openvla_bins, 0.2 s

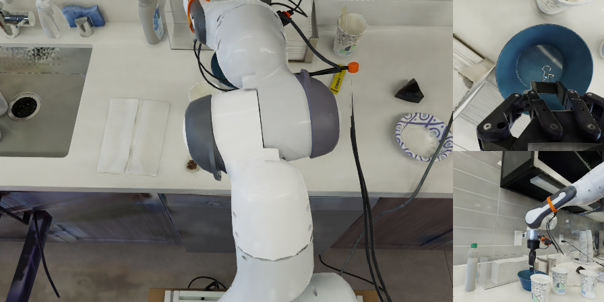R 39 -276 1094, 1 45 89, -78 56 -27, 31. Camera 954, -1 -45 -89

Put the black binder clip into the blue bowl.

128 130 131 128 128 128 1
